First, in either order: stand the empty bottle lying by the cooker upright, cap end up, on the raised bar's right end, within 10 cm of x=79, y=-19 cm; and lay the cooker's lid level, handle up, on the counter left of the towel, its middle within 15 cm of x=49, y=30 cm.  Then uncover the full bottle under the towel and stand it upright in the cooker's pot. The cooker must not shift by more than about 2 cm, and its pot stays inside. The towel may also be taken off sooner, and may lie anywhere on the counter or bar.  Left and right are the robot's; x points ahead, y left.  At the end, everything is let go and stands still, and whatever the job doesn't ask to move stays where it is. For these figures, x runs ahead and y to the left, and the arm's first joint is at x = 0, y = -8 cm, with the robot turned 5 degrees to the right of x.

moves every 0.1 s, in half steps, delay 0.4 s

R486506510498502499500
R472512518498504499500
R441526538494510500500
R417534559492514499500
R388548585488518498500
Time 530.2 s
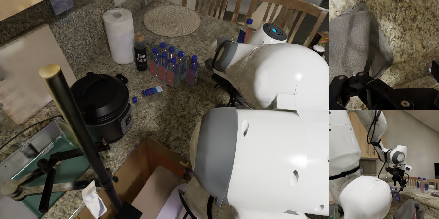C552 R559668401486597521431475568088e536560281

R371558602486522497500
R358566615486524497500
R351570623485526499500
R350572626485526499500
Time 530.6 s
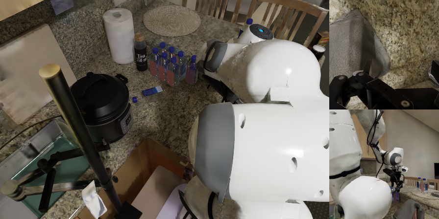C552 R550671403487597518433477571088e536560286

R348572630485526501500
R348572632485528501500
R348574632482528502500
R352574625480528501500
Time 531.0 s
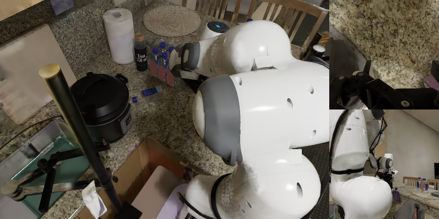C552 R529680416492599512440485579088e539561303

R358574623479528499500
R379566611482524498500
R397558601484522496500
R428542580489516496500
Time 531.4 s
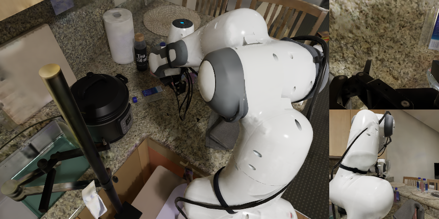C552 R505690431493599507450490586088e542569326

R453528564491514495500
R479514546494510494500
R495502532496506494500
R503498522498504495500
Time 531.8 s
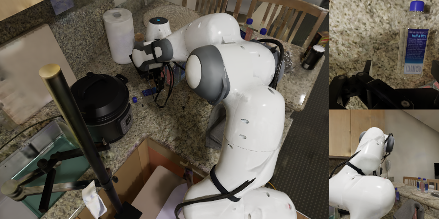C552 R486699443492600499459497591088e538583345

R507494515499504496500
R507496511500504494500
R505496508500504494500
R504496506
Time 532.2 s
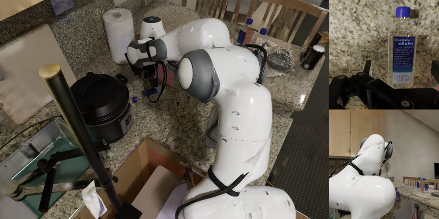C552 R481702449492600497462500592088e535591351

R501498504
hold
hold
hold
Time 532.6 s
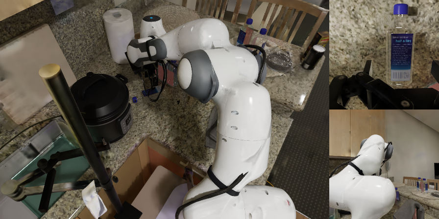C552 R481702450493600497463500593088e535591352

hold
hold
hold
hold
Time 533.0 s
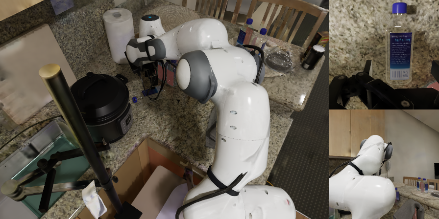C552 R481702450494600497463501593088e534592352

R507514505502498494500
R514528509504498489500
R525558520508498479500
R530582530513496471500
R526602533514496473500
R517612534513496477500
R507598528510498489500
